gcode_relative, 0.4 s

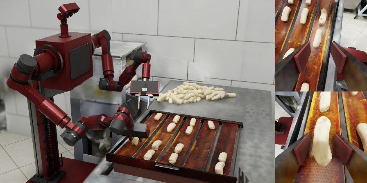R 524 -251 78, -4 63 -77, 100 7 0, 45. L 496 -52 167, 13 -59 -80, -98 -21 0, 40. Camera 1028 -1617 860, -32 88 -34, 94 34 0

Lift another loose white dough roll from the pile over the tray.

T1 G91 G1 X1.4 Y0.0 Z26.8 A0.0 B0.0 C0.0 S47.9
T2 G91 G1 X0.0 Y0.0 Z0.0 A0.0 B0.0 C0.0 S40.7
